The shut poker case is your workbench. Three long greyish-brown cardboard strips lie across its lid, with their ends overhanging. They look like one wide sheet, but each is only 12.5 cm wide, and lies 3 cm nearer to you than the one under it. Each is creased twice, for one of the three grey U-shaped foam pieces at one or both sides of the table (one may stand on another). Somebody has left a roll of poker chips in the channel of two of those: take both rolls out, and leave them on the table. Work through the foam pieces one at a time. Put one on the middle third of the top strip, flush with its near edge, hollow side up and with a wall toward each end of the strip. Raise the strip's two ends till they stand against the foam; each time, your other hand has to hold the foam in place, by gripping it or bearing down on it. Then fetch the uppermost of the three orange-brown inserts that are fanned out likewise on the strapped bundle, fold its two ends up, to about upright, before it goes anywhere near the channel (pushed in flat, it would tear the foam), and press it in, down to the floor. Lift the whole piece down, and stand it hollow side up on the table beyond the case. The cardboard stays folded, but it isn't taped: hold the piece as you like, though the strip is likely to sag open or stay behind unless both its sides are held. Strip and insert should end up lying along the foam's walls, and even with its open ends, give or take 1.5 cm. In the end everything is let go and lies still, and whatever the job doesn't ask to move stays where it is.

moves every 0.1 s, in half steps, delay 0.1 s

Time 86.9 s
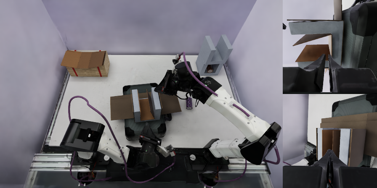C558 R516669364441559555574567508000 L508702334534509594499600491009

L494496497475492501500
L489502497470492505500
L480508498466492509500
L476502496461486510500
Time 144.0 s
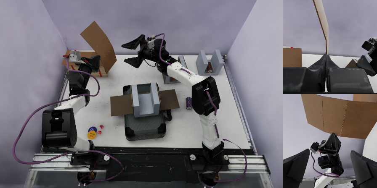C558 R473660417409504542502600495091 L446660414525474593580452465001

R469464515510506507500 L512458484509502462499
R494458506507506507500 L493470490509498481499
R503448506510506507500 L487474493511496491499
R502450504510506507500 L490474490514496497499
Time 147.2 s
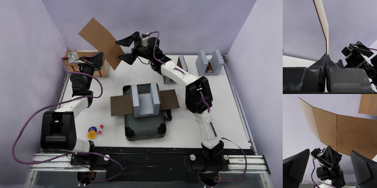C558 R470656419410499544499600500091 L452655412525467591569441459001

L590500478500522500499
L586500476500522500499
L560500483500516497499
L537498491500510497499
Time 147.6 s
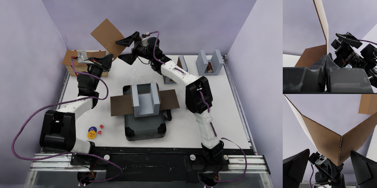C558 R470656419410499544499600500091 L465655409535467588565441452001

L515498495
L511498497
L508498497
L508498497
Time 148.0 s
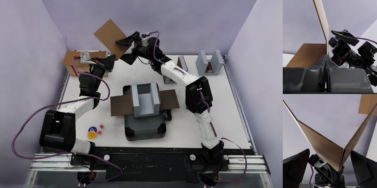C558 R470656419410499544499600499091 L466655408536467587564441451001

L508498497
L507498498
L504498498
hold
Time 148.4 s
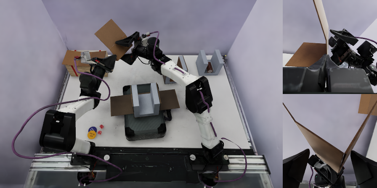C558 R470656419410500544499600499091 L467655408536467587564440451001

hold
hold
hold
hold
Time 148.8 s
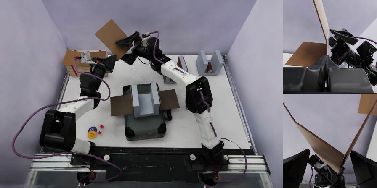C558 R470657419410500544499600499091 L467655408536467587563440451001

hold
L493502504513488527499
L486506506524478553499
R500494500 L479510510532468577499
R500490500 L475510512538462591499
R500478500 L469508512539458598499
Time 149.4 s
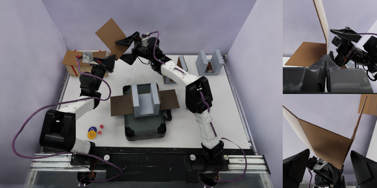C558 R470656419410500544499600499091 L465656409536467587580463453001

R500468500 L468506511541456602499
R500472500 L466502509541456602499
R500484500 L465498508542456604499
L468498505542456604499
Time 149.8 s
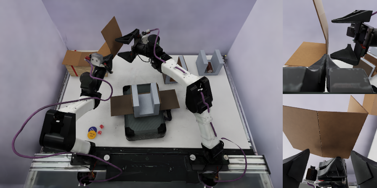C558 R470651419410498544498600501091 L462656411536466587593511465001

R500504500 L476494502542458604499
L491494497538464594499
L504494493535472583499
L518498490524484559499
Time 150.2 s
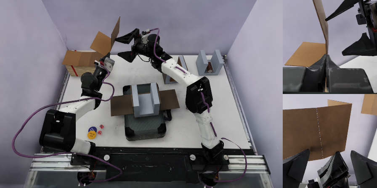C558 R470652419410499544499600499091 L461654411538466586583554485001

L528500488515496536499
L539502485508504521499
L545504485505508513499
L532504489503506508499
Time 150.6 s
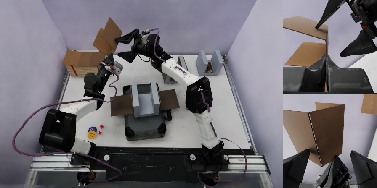C558 R470652419410500544499600499091 L467654409543466584575565488001

L517504494502504507499
L501506499
L497506500
L497506500
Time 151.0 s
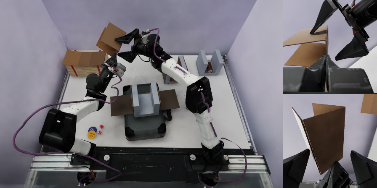C558 R470652419410500544499600499091 L469654408545466582574566487001

L497506500
L497506500
L500506500
L500506500
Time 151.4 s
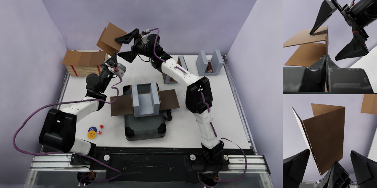C558 R470652419410500544499600499091 L469654408546466582573567487001

L499504501
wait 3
R515492490503498500500 L492502503499496499499
R533486479504496501500 L483502506
R561490467504496498500 L478504509499492501499
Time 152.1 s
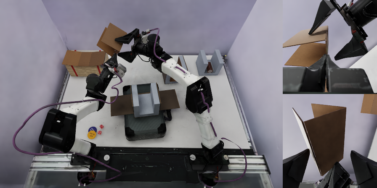C558 R470652418410500544499600499091 L469654408546466582573568487001

R582494457503496497500 L471506511497490503499
R602512448504500484492 L468522508493484516499
R609530443506504470492 L466536504489476526499
R604554425509506453476 L483546459486470553499
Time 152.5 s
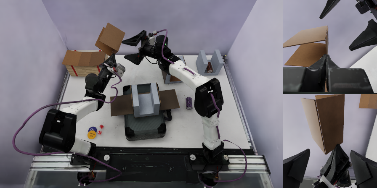C558 R483651411410504544503600499084 L467656409544469584570571489001

R595572411508506439482 L496540414486464573499
R594590404507506429469 L521528371490466592499
R594606404505508425481 L534524353493468606499
R598618408501510424470 L526546362487462612499
